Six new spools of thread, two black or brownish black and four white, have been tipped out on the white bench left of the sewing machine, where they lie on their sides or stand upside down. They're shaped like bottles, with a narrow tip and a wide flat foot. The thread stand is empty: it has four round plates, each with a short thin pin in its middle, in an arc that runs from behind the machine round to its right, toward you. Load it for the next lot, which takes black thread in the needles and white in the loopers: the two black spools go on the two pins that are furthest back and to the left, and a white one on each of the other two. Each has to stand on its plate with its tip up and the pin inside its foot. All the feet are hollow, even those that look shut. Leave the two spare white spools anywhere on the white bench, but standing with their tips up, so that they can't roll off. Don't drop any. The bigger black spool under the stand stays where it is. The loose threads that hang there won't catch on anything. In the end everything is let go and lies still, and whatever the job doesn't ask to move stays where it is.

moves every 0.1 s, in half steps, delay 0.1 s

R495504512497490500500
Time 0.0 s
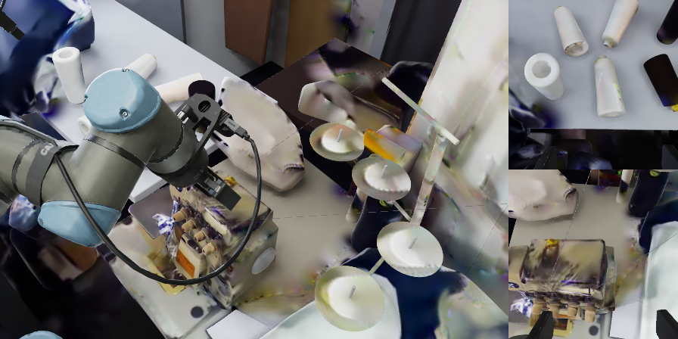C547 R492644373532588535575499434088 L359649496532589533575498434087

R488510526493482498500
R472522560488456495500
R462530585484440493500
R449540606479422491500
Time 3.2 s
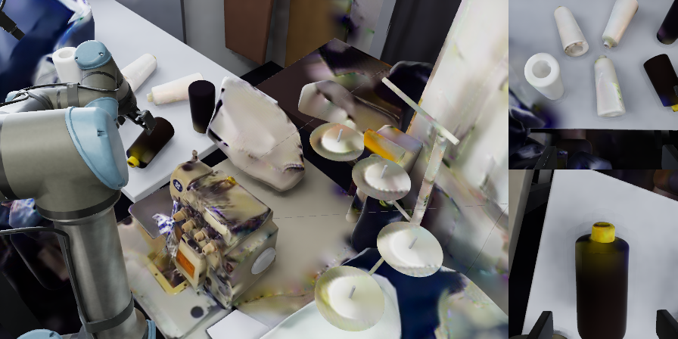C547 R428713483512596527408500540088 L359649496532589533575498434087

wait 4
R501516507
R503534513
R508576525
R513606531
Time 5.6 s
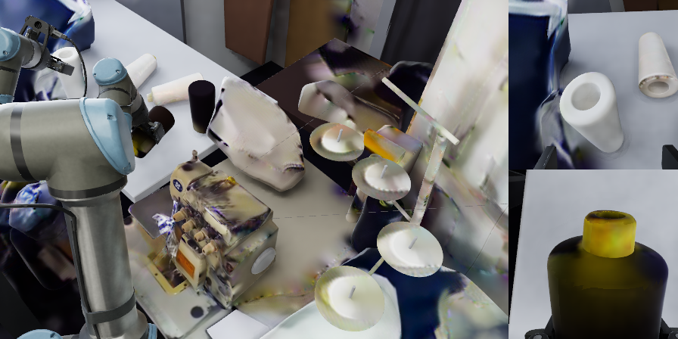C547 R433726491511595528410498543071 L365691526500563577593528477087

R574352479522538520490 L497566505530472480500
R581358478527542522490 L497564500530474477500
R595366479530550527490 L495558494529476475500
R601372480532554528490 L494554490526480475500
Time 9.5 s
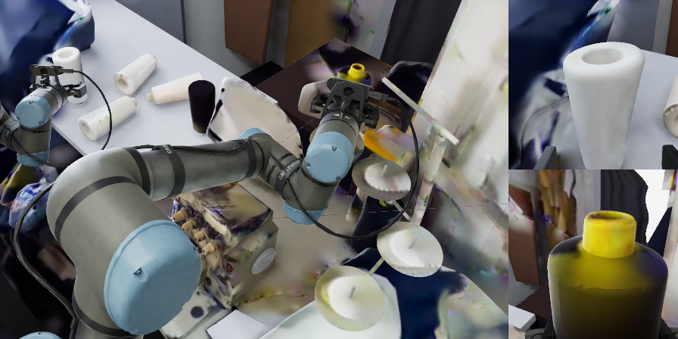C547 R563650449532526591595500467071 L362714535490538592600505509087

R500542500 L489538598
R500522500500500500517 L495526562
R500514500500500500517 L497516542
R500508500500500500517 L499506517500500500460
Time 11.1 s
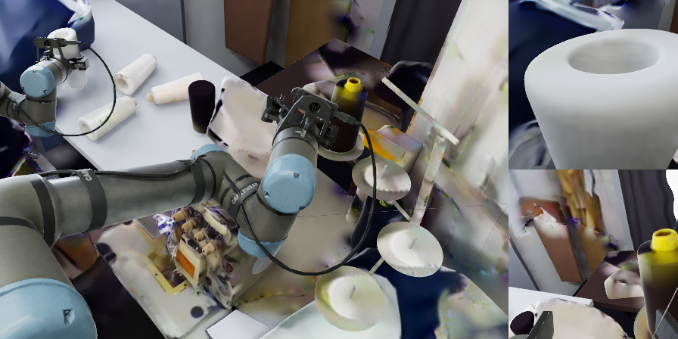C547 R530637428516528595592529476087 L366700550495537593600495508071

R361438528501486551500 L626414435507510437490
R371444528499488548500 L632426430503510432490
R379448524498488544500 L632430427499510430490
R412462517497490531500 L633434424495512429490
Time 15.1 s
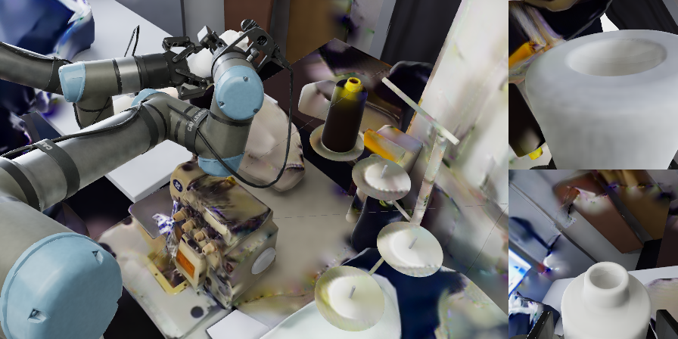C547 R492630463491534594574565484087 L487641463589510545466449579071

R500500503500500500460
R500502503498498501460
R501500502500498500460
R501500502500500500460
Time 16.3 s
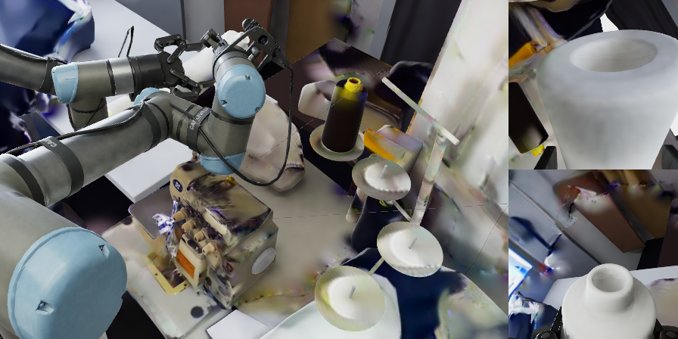C547 R492631464490533594574566484062 L483640461589510545466449579087

R516508497499502490490 L366512459524506519500
R530516493500502482490 L368534483544510536500
R575528474496506464490 L393558525561514550500
R604536456495508454490 L421564549565514555500
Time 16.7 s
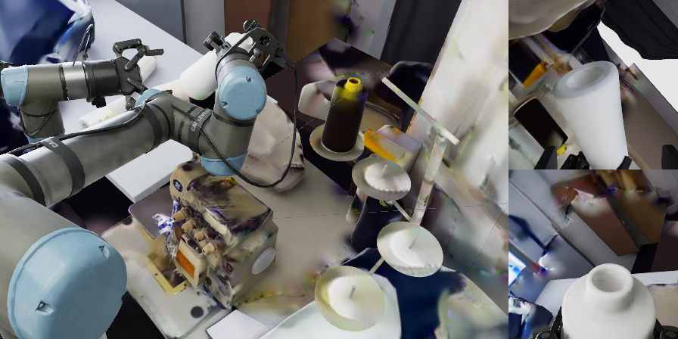C547 R496632463494534594579560483062 L460644455589515543478431569087

R629532430491512452490 L450570574568518558500
R629522414491514458490 L462570579568520558500
R626508398488516468490 L477574585565526555500
R621498392489516475490 L486574585562530555500
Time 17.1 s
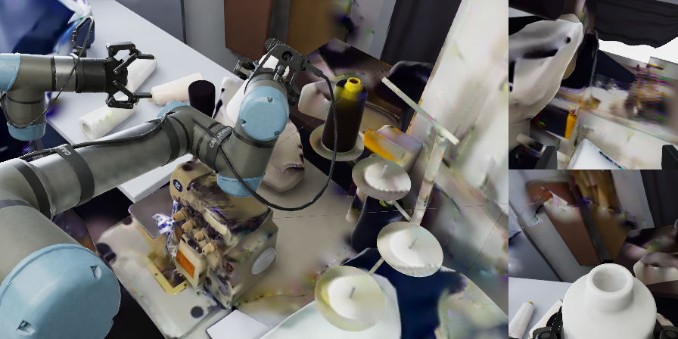C547 R519637450511539592590535474062 L451656468586528542515407533087

R615492385490518482490 L493576585560538552500
R610486383490518485490 L497574584558542550500
R605484380491520487490 L500574581557550546500
R605482380490520488490 L502574580556552542500
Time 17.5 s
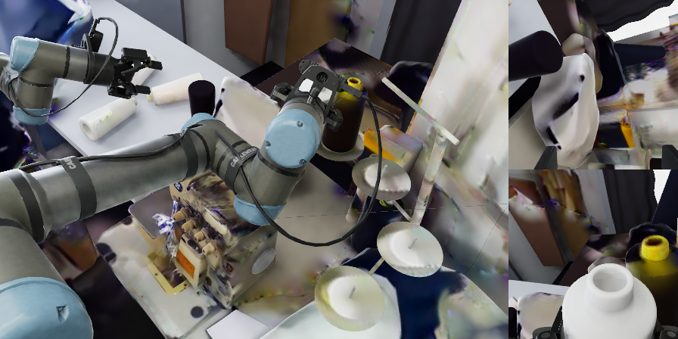C547 R540636429526543587590522462062 L449669483584541534548413488087

R602484376491522489490 L502574580554558536500
R604482375491522492490 L503574578553560531500
R601484375494522492490 L502572577551564523500
R604484375491522492490 L501574575550564518500
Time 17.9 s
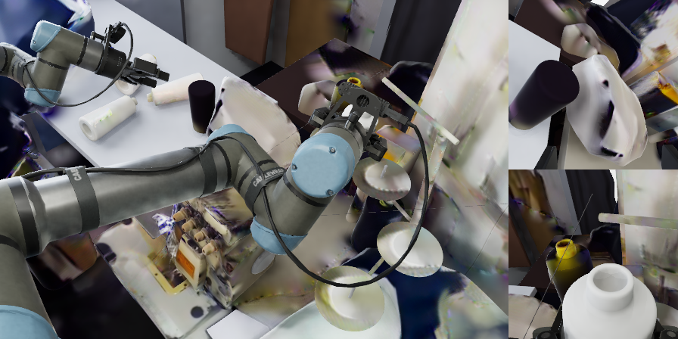C547 R560634406540546579585514449062 L450682497584551519551437441087

R607492378491522492490 L498574578549566508500
R609492381492522494490 L497572576549566503500
R611502396495522494490 L494570576549564493500
R610504407498520494490 L494570573548562488500
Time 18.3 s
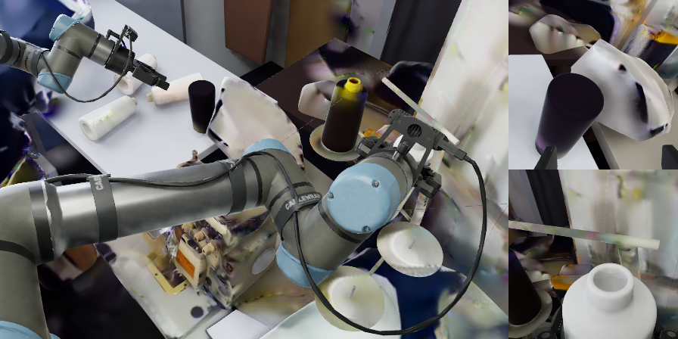C547 R579632384553547570577507437062 L450695511585552499521464409087

R585508439499514496490 L493566572546556480500
R559508461500508497490 L492562567543552477500
R527506488 L492546549533534480500
R512502495 L494534534522522486500
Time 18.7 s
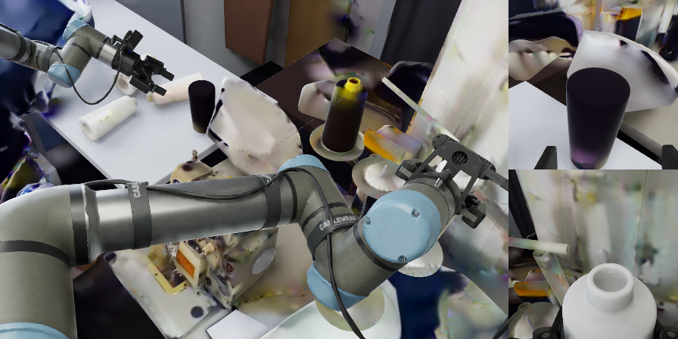C547 R594633373560547565572505431062 L448706523588544483485492402087

R500498500 L497518515509508492500
L499510508
hold
hold
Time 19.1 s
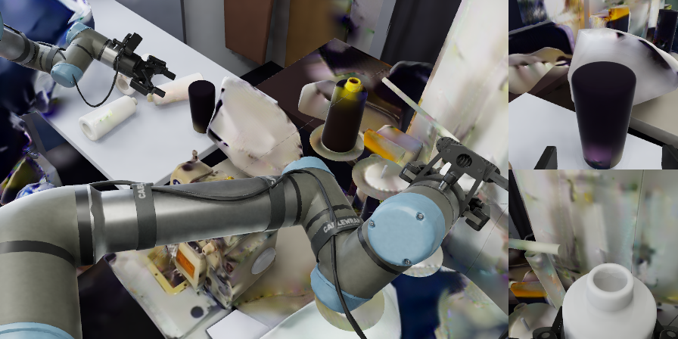C547 R595633373560546565572505430062 L448709526589540480478500403087

L498504501
L498504501
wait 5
R496518498496500498490 L517508496
R493534498495498497490 L536516493
R494554500 L579536482
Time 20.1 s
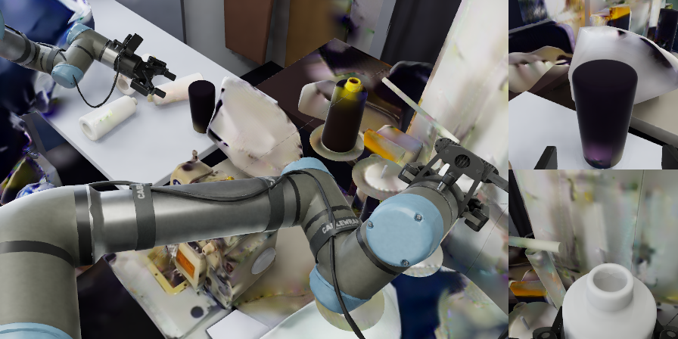C547 R594635373560547565572504431062 L449710526589541480478500402087

R498560501 L609548473
R501556502 L613552470
R501542502 L596542477
R501520502501500502525 L562528487
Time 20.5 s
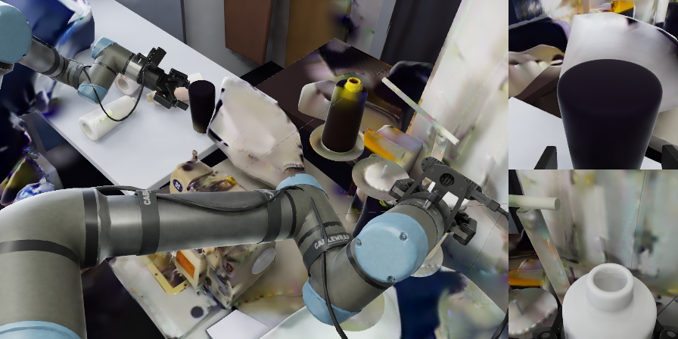C547 R594644373560547565572502431062 L467718522589541480478500402087

R501512502500500503525 L543518489
R501506502500500503525 L519506494501500502460
R502504499498500501522 L510502497501500502460
R490494488500500500509 L502498499500500500460
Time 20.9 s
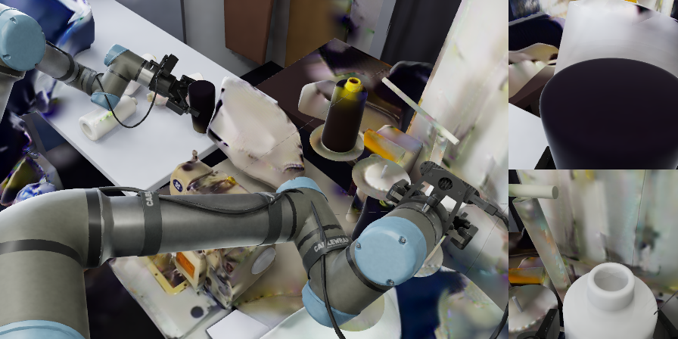C547 R593646373560547565572503431083 L474722521589541480478500402081

R479484476 L502496499500502500460
R446462446 L502496499500502500460
R425446427 L500498500500500500460
R394434449503496503500 L500478500
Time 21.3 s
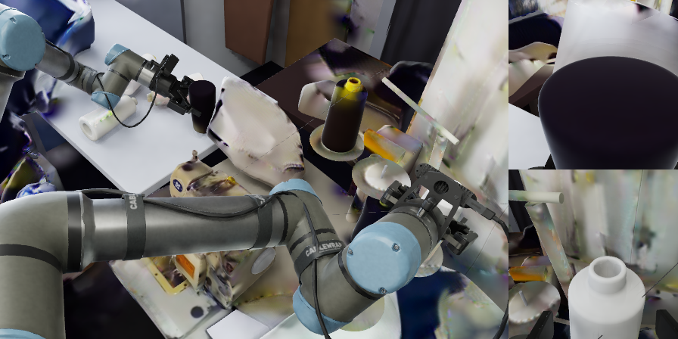C547 R588641367560547565572503431087 L474722520589541479477500403075

R379436487505492506500 L500458500
R370446545508486512500 L493410498509502498490
R373456576509484513500 L487376498520504496490
R381468604509480513500 L480362488550512491490
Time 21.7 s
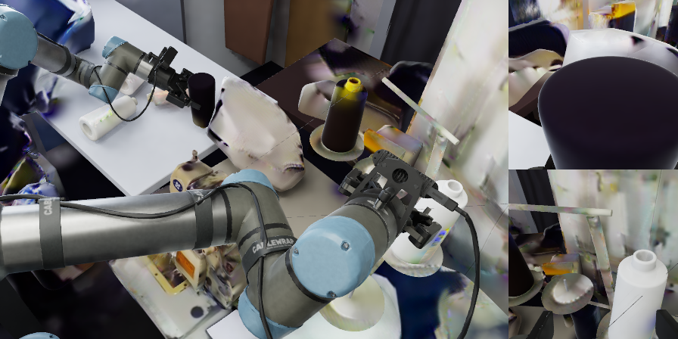C547 R566630366554547570576508436087 L474711520589541481477503403075

R383474610509478513500 L478374480572516489490
R387480617507476515500 L484392466588522486490
R388482618506478516500 L493404461589522487490
R388484618504478515500 L502420453590524489490
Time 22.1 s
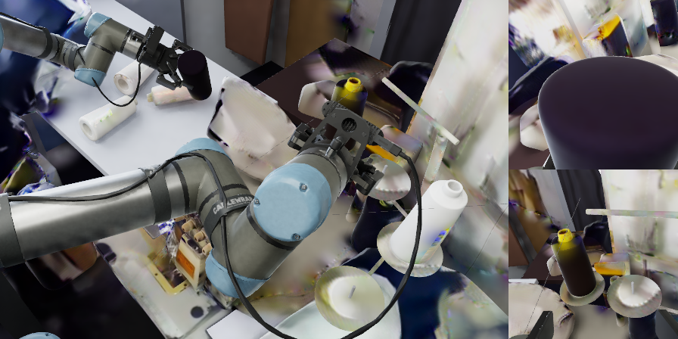C547 R544624387539547579583518448087 L471689516591541490470546417075

R387484617504478515500 L507426452590524489490
R385486615504476515500 L516432445589526487490
R385486615503478516500 L522436442589528487490
R384486614502478514500 L527440436587526489490
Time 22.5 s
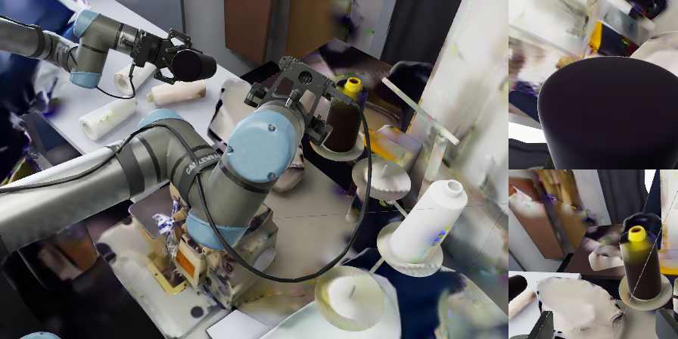C547 R523621408523548585588528461087 L472675507593537498465585462075

R383482612502478514500 L528442434589526490490
R386484604500480513500 L530446430590524489490
R391486597500482513500 L531448429589524487490
R420494570499486508500 L533450425591522486490
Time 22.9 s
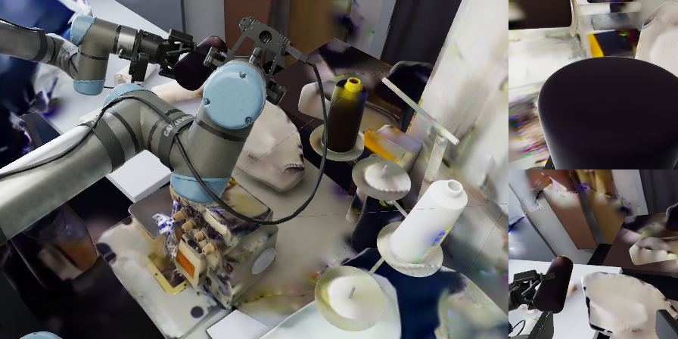C547 R502618429507548588590536474087 L478665495595530503470593520075

R446496548500490506500 L535448423591522486490
R478498521 L535450421591518486490
R491500511 L535450421589516485490
L534452419591514483490
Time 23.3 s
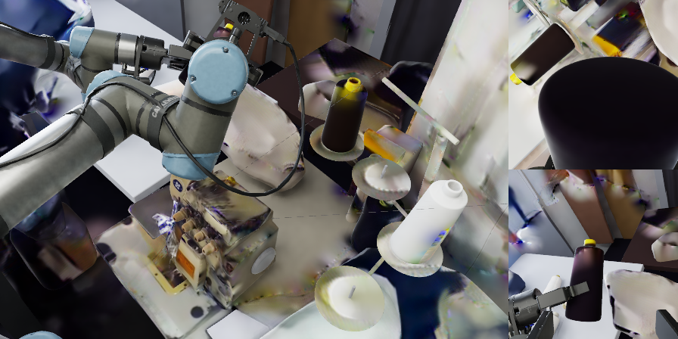C547 R493617437500548588590538479087 L484655481598518504484568572075

L534452419592512482490
L531456422587510482490
L529458423581506481490
L520470443559504486490
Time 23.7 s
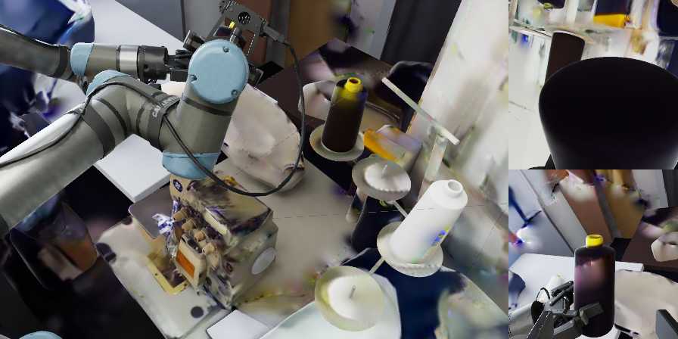C547 R493617437500548588590539479087 L490646466600504504496519598075

L513480460542502491490
L506494485516500497490
L505498493507500499490
hold
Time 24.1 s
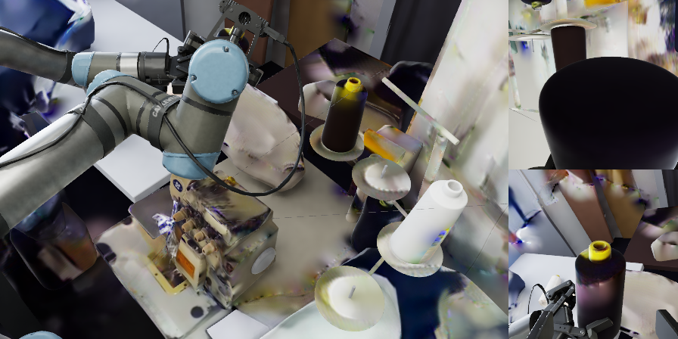C547 R493617437500548588590539479087 L492642459600497503497495600075

hold
hold
hold
hold
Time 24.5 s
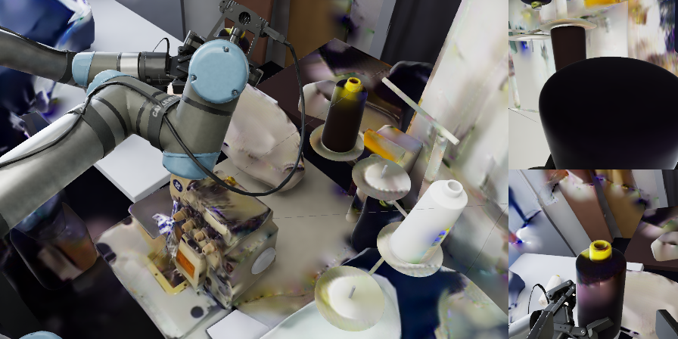C547 R493617437500548588590539479087 L492642459600498503497495600075

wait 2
R502508514
R503516531
R503536571498500501500
R503552600
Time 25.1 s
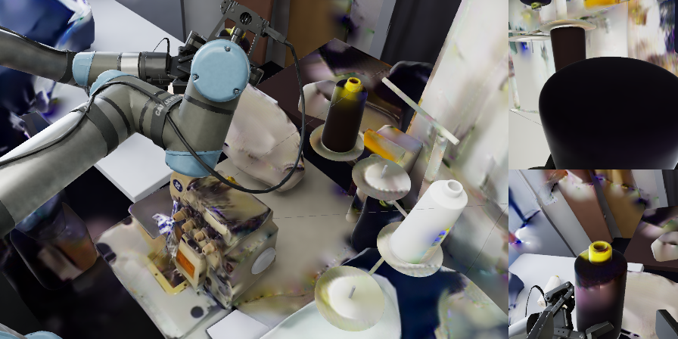C547 R493619441500548588590539478087 L492643459600498503497495600075

R501560609
R499556601
R498540572
R499528551
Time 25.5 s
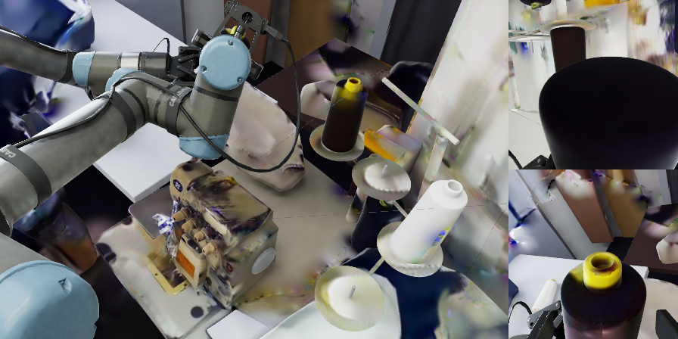C547 R494630459500549587589539478087 L492643459600498503497495600075

R500510521498500501460
R498504510498500501460
R498500501500500500460
R498500501502500499460
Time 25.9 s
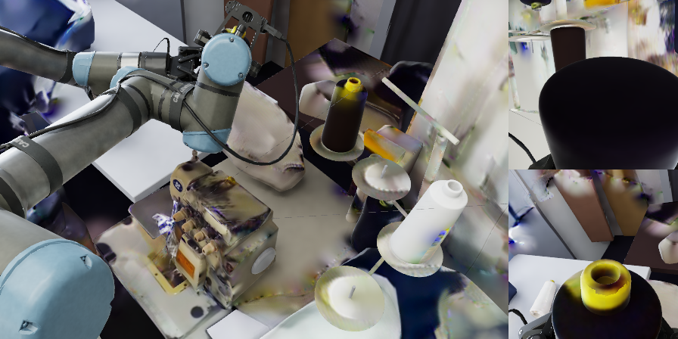C547 R494632463500550587589539478072 L492643459600498503497495600075

R498500501500500500460
R500500500500500500460
R500500500500498500460 L499500498500500500514
L499500498500500500512
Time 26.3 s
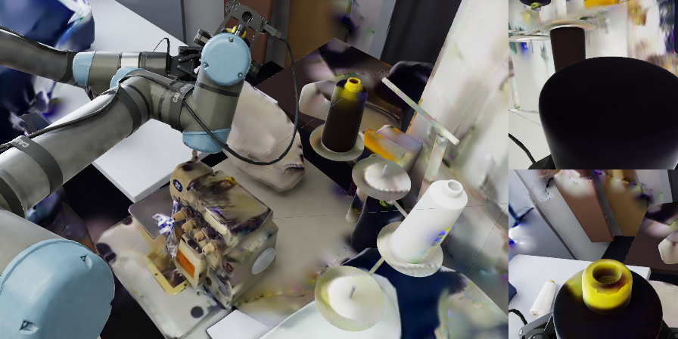C547 R494632463500549587589539478070 L492643459600498503497495600075

L499500498500500500512
L499498498500500500509
L480500498
L463500500
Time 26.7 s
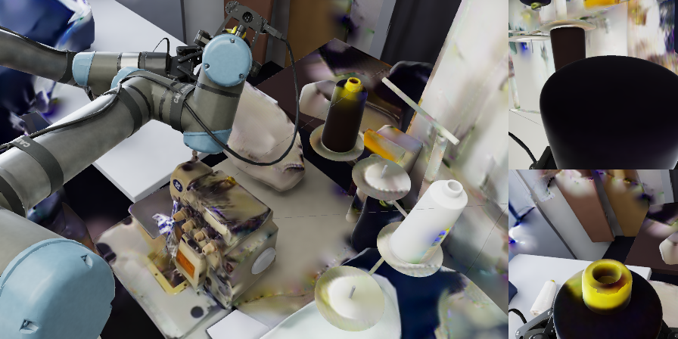C547 R494632463499549587589539478070 L492643459600498503497495600087

L416502500497500500500
L383504502
R515502487500504494490 L367520526471492506500
R531506474501506489490 L378536551447486511500
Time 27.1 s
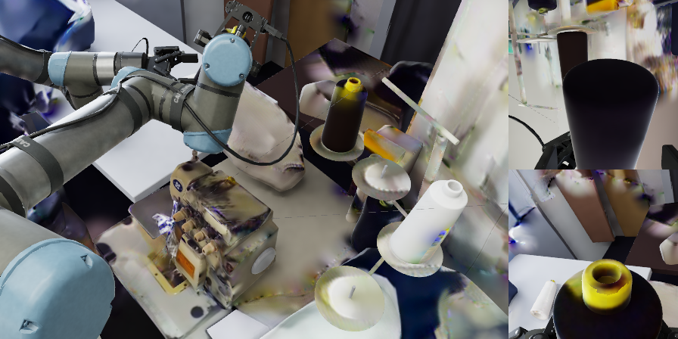C547 R494632463500549587590539478070 L476644459600499503497498600087

R567512440502512472490 L407554576424478515500
R594514415503516463490 L431560585419476516500
R617514393502524456490 L456564590415474514500
R620510388501526457490 L461564590415472511500
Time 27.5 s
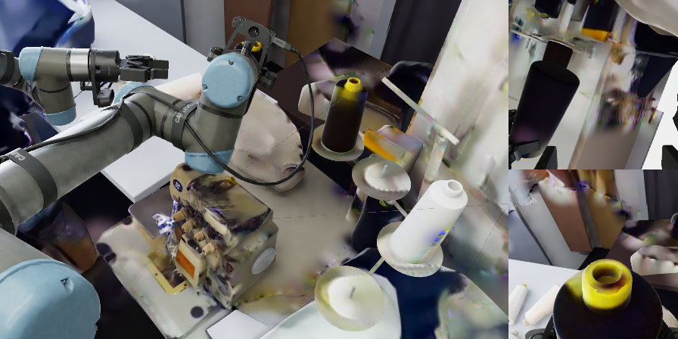C547 R507634452515547587593523471070 L459653472598512514483542589087

R619508384499530459490 L468566590417468510500
R620508382499532459490 L470568591417466510500
R623506385500534463490 L471566590417464507500
R627504390501536465490 L471566590419462506500
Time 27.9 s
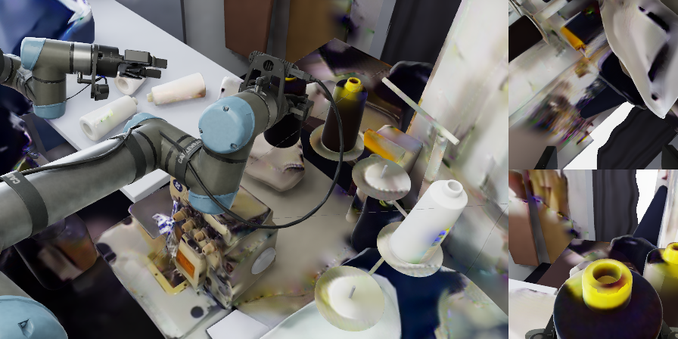C547 R529636431543539581588499453070 L453665488593528522464579550087

R637498405510540468490 L471566590420458505500
R644498420515544469490 L471568590422456503500
R645498445526544475490 L470568588423454502500
R642500463533542480490 L469568587424452504500
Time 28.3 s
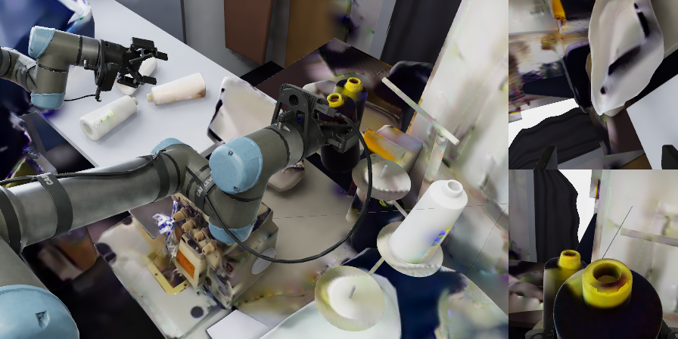C547 R555635414570522568572486432070 L448677505586544528456590495087

R605502482531530487490 L466568587424450504500
R573504488523520491490 L465568585426448502500
R529502497510508497490 L462568585429444503500
R514502498 L462568582432442503500
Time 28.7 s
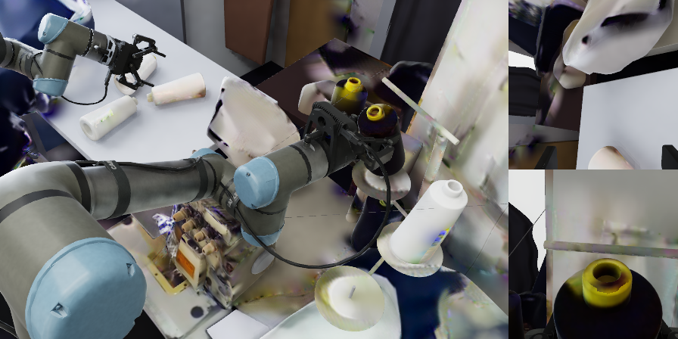C547 R573635411582505557557494418070 L442690520575559529465573441087

L459566582433440504500
L458566580434438503500
L455566580436434505500
L454566578439434505500
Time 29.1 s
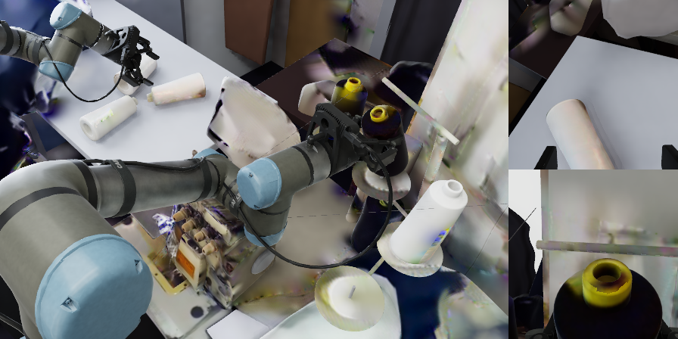C547 R574636410583504556556494418070 L435702535563573527494539408087

L453562574444436505500
L453558569450438506500
L465544548464454504500
L475530532475468505500
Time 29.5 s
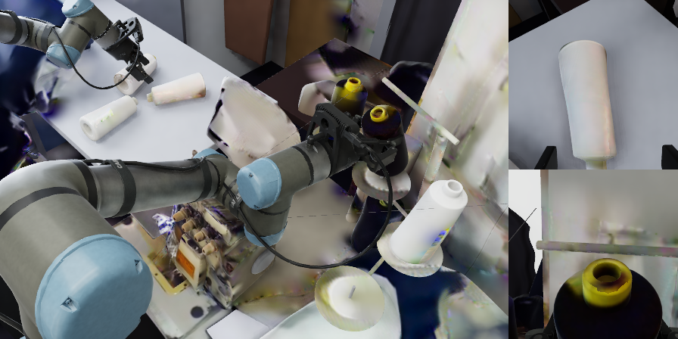C547 R574636410583504556556494418070 L427712548550584523532506405087

L488514513490486503500
L494506508496494501500
hold
hold
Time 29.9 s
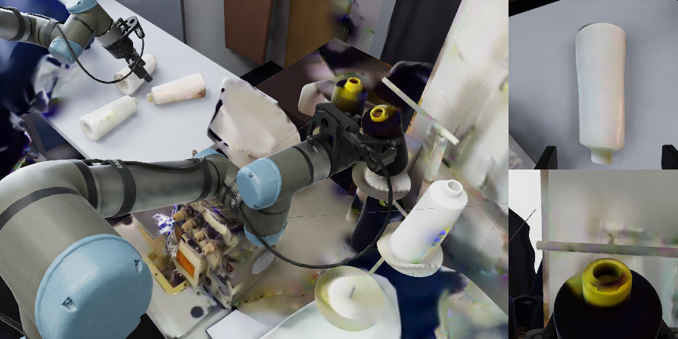C547 R574636410583504556556494418070 L424715550547586521541500409087

L498504501
L498504501
hold
hold
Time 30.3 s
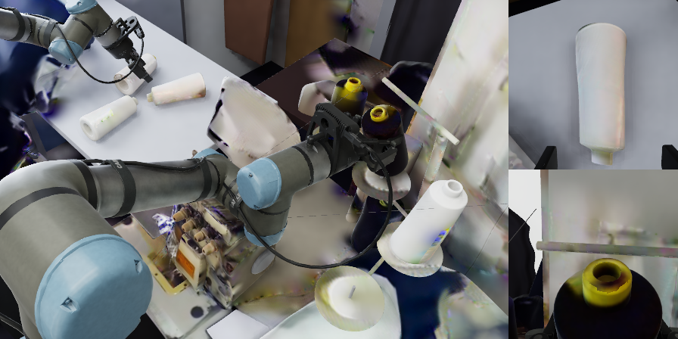C547 R574635410583504556556494418070 L424715551547586521541500409087

hold
R504512502497500505490 L508516504
R507526505493500511490 L516530510
R522536513485500523490 L537568519
R534536518482500531490 L552592524
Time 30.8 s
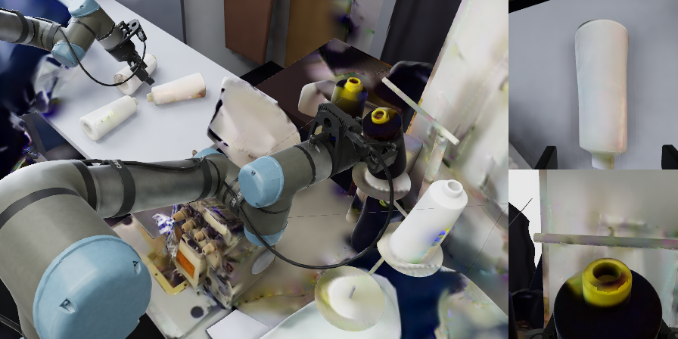C547 R575638411582510556557494418070 L426719552547586521541500409087

R537528519483500533490 L558606525
R530526517485500529490 L553594523
R524520513488500523490 L538568517
R522518513488500520490 L527546511
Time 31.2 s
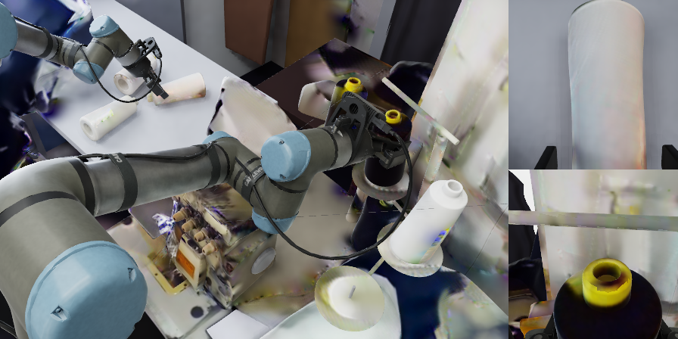C547 R581643414578531554557497418070 L435737556547586521541500409087

R518518509491500518490 L512520505500502500460
R513518510490500516490 L507508502500502500460
R511516507493500514490 L503498500500502500460
R511514507493500511490 L503500500500500500460
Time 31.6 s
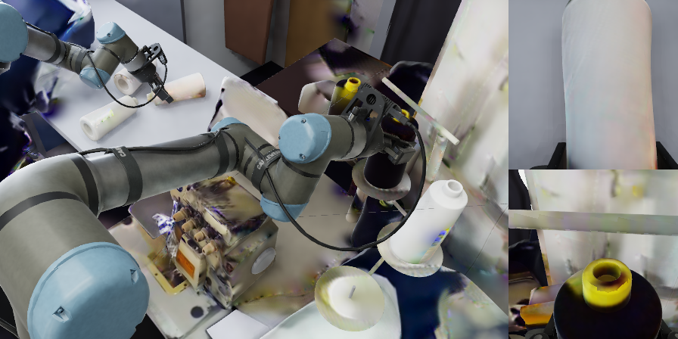C547 R584646416574542552558498418070 L438741557547586521540500408067

R508510504496500508490 L503500500500500500460
R505508503495500507490 L503500500500500500460
R503508503498500504518 L502482499500500500460
R503508503498500501518 L502464499
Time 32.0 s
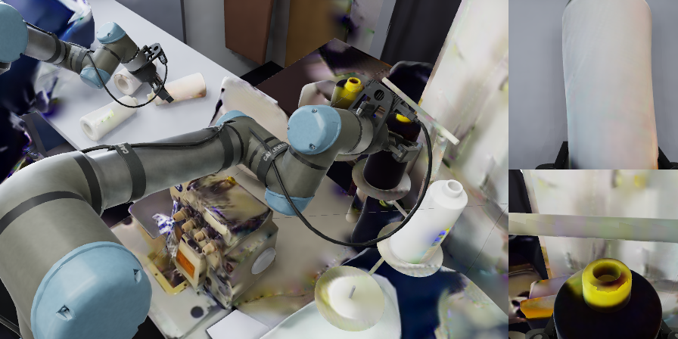C547 R585647416572547550558499418070 L438741557547586520540500408064

R501506502500500500518 L502426496495494497490
R500506500498500501515 L505398493489490493490
R487500490 L513400478466472484490
R473490484 L518420466446458480490
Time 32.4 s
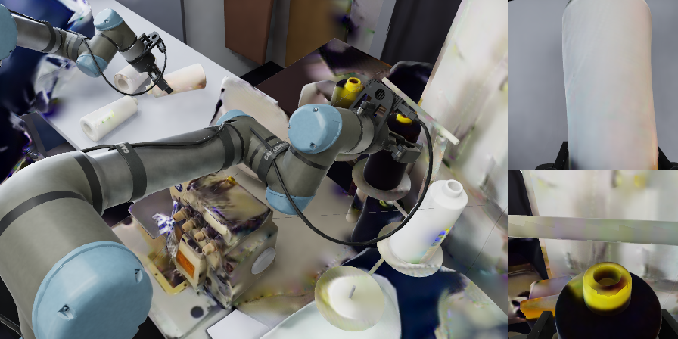C547 R585647416572547550558499418087 L439729556548586517545493411064

R441466461 L522442458434446480490
R419452448 L521448456433446483490
R389460458501496507500 L519456458433446486490
R375478485500492513500 L518460459432448487490
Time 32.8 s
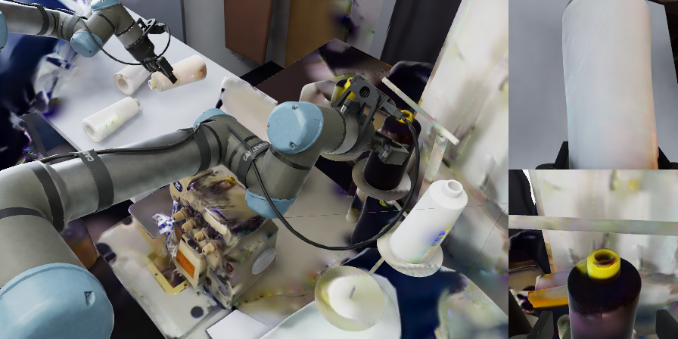C547 R574640409572548550558499418087 L442719548555584499567455440064

R370508526500486521500 L518464459430448491490
R375522551498482523500 L518464459427450494490
R386540573495482525500 L518468459426450500490
R390544577495482525500 L517470462426452500490
